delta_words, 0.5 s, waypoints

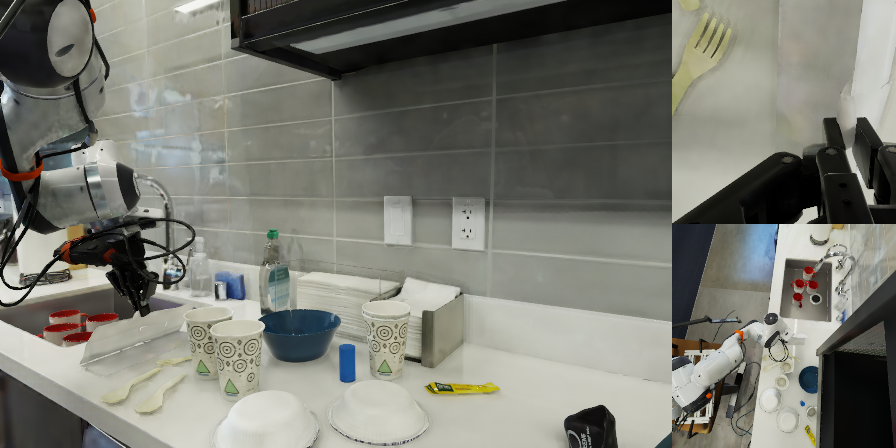R -404 256 903, 12 97 22, -89 0 46, 8. Camera 351, 0 9 100, 100 1 0

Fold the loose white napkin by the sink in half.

R left 1 up 6 near 5 tipaway 0 close 8
